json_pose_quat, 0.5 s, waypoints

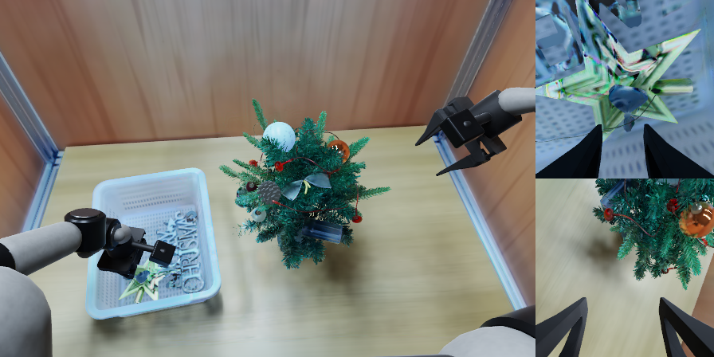R 434 -305 382, 3 54 -84, 82 46 33, 57. L 407 267 49, -3 0 -100, -98 18 3, 33. Camera -17 -12 882, 63 -3 -78, -3 -100 1
{"right": {"position": [0.434, -0.305, 0.382], "rotation": [0.120, -0.451, -0.846, -0.257], "gripper": 0.057}, "left": {"position": [0.407, 0.267, 0.049], "rotation": [0.010, 0.640, -0.768, -0.010], "gripper": 0.033}}

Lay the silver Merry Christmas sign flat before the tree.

{"right": {"gripper": 0.059}, "left": {"position": [0.430, 0.246, 0.073], "rotation": [-0.079, 0.421, -0.903, -0.031], "gripper": 0.046}}
